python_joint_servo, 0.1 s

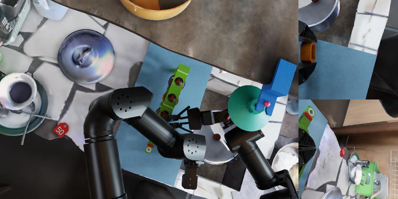R joints -39 -21 57 -92 -21 13 68, 321 148 350, -42 84 -34, 89 45 1, 0. L joints -95 29 -122 -131 -4 26 -61, 236 29 253, -9 -2 -100, -24 97 0, 38. Camera 217 299 1380, 16 -7 -98, 33 -94 12
right.servo_j([-0.688, -0.363, 0.991, -1.612, -0.366, 0.228, 1.181])
right.gripper.move(0.000)
left.servo_j([-1.658, 0.503, -2.136, -2.294, -0.076, 0.452, -1.065])
left.gripper.move(0.038)

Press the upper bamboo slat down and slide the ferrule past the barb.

left.servo_j([-1.679, 0.526, -2.154, -2.328, -0.094, 0.427, -1.068])
left.gripper.move(0.000)
